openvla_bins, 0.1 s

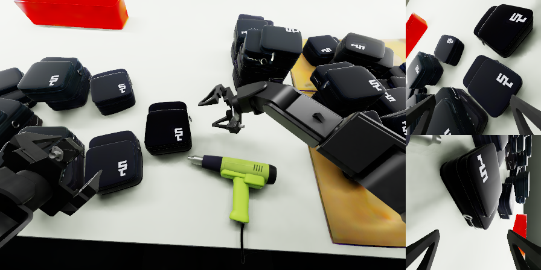R 19 -66 570, -86 23 45, -49 -64 -59, 88. L -247 45 352, 4 -35 94, 67 71 23, 95. Base. Camera 547, 0 -50 -87

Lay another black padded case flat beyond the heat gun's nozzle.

131 126 120 122 136 135 229 128 128 128 128 128 128 245 128 128 128
